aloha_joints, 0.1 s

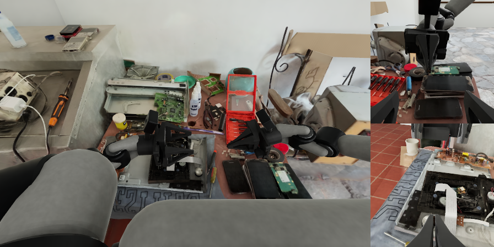R joints -30 76 -59 -113 39 -31 -56, 356 -83 155, -13 96 -25, 99 15 7, 2. L joints 13 84 -18 -139 48 -25 -46, 342 45 189, 6 -100 1, -100 -6 0, 61. Torso joints 520. Base. Camera 61 60 556, 69 -1 -72, -1 -100 1
[0.226, 1.473, -0.307, -2.429, 0.839, -0.431, -0.799, 0.68, -0.524, 1.330, -1.025, -1.978, 0.684, -0.543, -0.983, 0.02, 0.520, 0.000, 0.000, 0.000]

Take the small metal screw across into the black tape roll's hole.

[0.179, 1.554, -0.346, -2.429, 0.871, -0.491, -0.791, 0.80, -0.607, 1.364, -0.988, -1.949, 0.526, -0.469, -1.053, 0.00, 0.520, 0.000, 0.000, -0.001]
